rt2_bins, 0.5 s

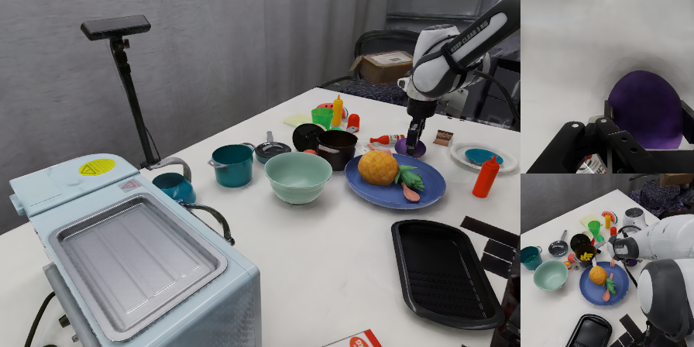R 553 -384 32, -2 -8 -100, -15 99 -8, 60. Camera 312 576 512, 57 -62 -54, -75 -66 -3

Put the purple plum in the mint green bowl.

0 125 133 141 129 130 128 200
